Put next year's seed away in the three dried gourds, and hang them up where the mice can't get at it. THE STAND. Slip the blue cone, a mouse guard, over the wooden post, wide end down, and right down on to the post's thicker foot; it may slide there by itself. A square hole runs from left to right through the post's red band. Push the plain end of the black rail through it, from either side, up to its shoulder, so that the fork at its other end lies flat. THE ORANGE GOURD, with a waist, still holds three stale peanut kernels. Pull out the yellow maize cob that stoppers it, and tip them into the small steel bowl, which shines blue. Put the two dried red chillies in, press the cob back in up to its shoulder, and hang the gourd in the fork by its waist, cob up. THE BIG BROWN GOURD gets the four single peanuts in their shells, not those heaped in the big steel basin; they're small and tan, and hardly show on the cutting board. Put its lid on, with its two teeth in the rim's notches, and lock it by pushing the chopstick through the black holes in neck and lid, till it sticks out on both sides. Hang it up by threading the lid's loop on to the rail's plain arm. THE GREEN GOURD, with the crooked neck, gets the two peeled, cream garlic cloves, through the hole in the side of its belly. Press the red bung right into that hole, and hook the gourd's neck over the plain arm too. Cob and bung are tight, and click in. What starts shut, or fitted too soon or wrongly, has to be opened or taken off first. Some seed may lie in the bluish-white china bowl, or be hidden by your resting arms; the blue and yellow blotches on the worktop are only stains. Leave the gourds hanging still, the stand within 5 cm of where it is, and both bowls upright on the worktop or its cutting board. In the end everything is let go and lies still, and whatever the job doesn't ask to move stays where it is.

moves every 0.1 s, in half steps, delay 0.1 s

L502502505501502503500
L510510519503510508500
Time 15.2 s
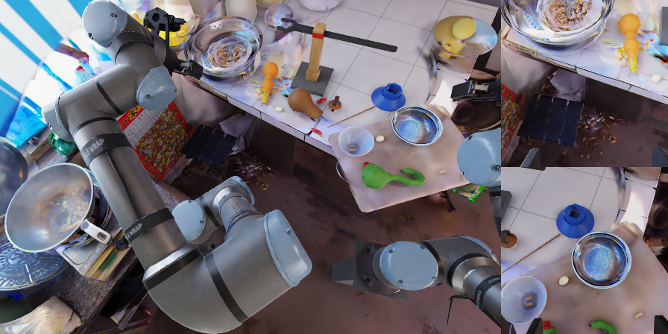C565 R616634347511587548597500477087 L436637389512588545597500475087

L522520537508518518500
L540532556513528527500
L562538571520536536500
L581540579526540538500
L593538575529540537500
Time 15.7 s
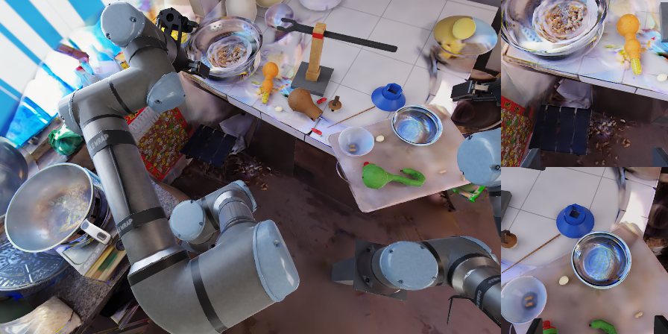C565 R616634347511587548597500477087 L440641395508587548593511465087

L595532565526534532500
L581524546523526524500
L557516531516518515500
L535510516510510508500
L518506509505506504500
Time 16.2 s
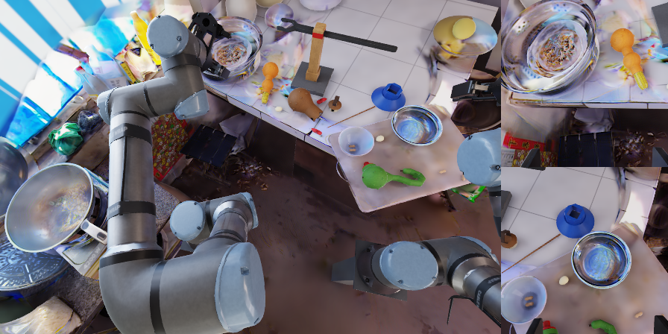C565 R616634347511587548597500477087 L453645404504581559583530453087

L509502504
L504502501
hold
hold
hold
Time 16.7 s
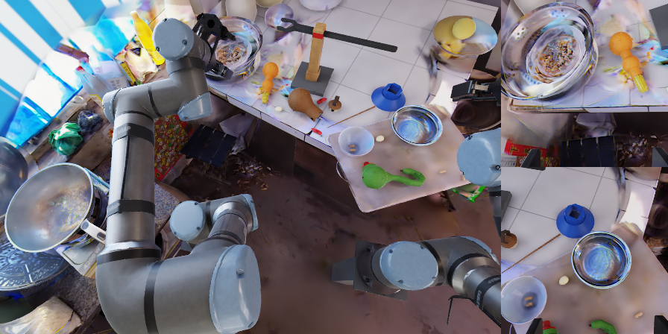C565 R616634347511587548597500477087 L454646404504580559582531452087

L500498504
L501496515503502503500
L505494532506506507500
L508488552511510511500
L513484576514516514500
L520482598519520516500
L528482616522526519500
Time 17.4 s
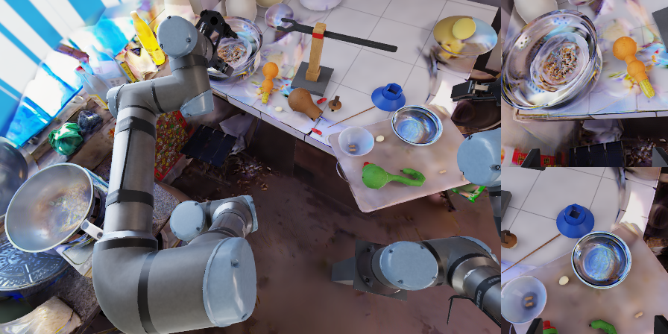C565 R616634347511587548597500477087 L455645410503578562579536450087

L539482633527528523500
L548486647530532527500
L560490656535534531500
L572496663539534532500
L586502666541536533500
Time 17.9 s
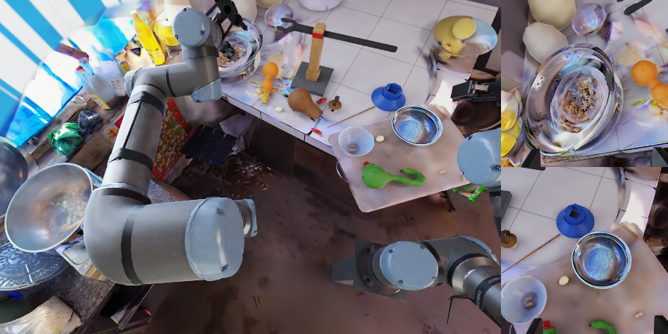C565 R616634347511587548597500477087 L462643433504568573563555445087

L600510663543536534500
L611520657545536534500
L623530648546536535500
L632540635548534536500
L640550619548532536500
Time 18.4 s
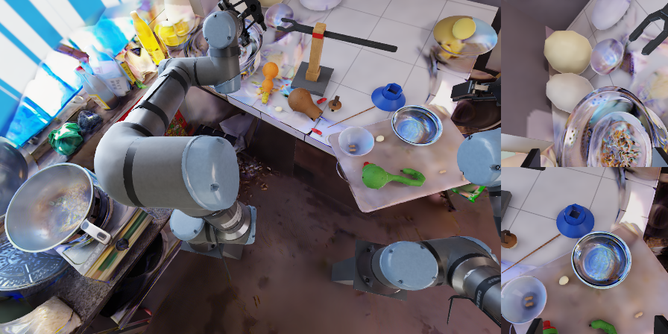C565 R616634347511587548597500477087 L478645457509551586541577451087

L645560601549530534500
L648568583549528534500
L647576563548526531500
L644582543547524529500
L638586526546520526500
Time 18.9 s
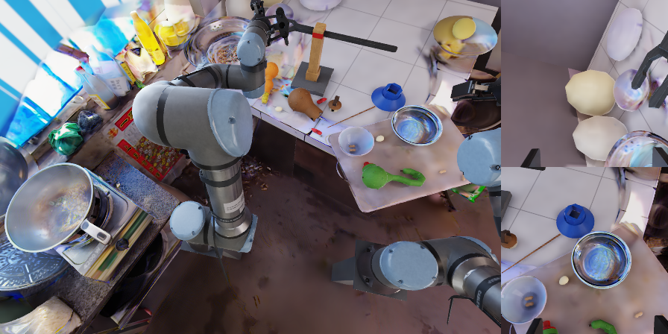C565 R616634347511587548597500477087 L500655471515530594519593468087

L630588508544518524500
L618586494541516520500
L607584484538514519500
L593578476534512517500
L580572471529510513500
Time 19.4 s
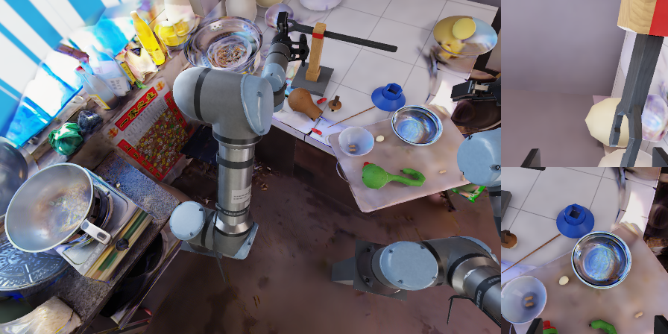C565 R616634347511587548597500477087 L518668471522511597506599488087

L567562472524508511500
L551550475519506507500
L536536480515504506500
L522522487509502504500
L513512494
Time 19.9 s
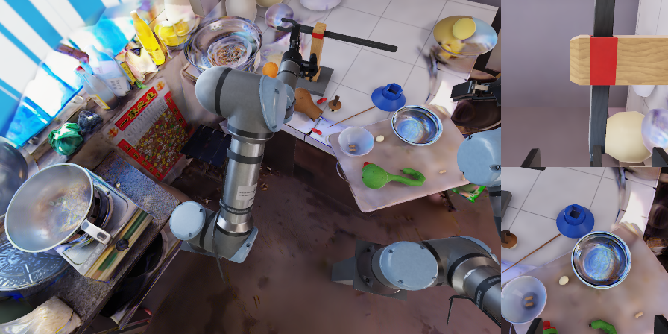C565 R616634347511587548597500477087 L526676467525502597501600498087

L507506498
L503502499
L502502501
hold
hold
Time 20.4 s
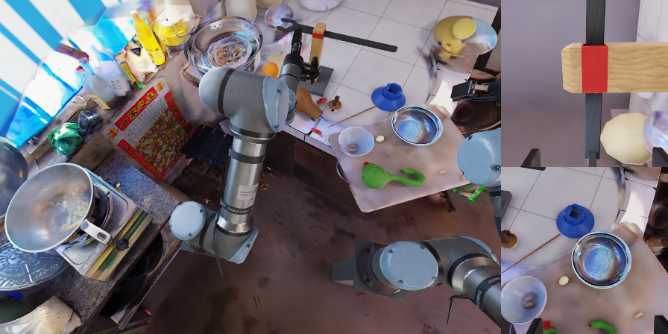C565 R616634347511587548597500477087 L527677467525500597500600500087

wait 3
L505500510500500500460
L509500521500500500460
L516500532500500500460
L518500537
L520500538500502500475
